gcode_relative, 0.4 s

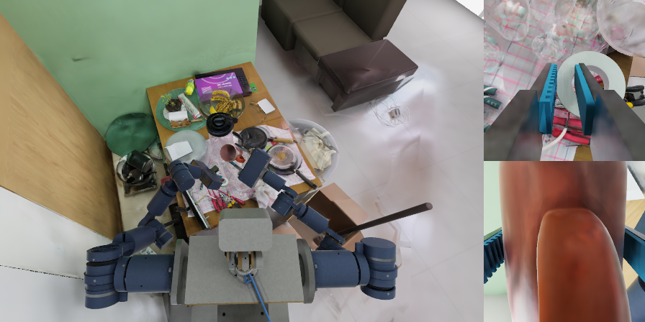R 505 26 319, 64 77 -1, -60 49 -64, 74. L 455 90 162, 23 -53 -82, -77 -61 18, 14. Camera -85 18 1288, 49 -3 -87, -2 -100 2

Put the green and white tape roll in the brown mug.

T1 G91 G1 X0.0 Y0.0 Z0.0 A0.0 B0.0 C0.0 S33.0
T2 G91 G1 X-14.3 Y24.6 Z88.4 A0.8 B-6.1 C7.0 S0.0
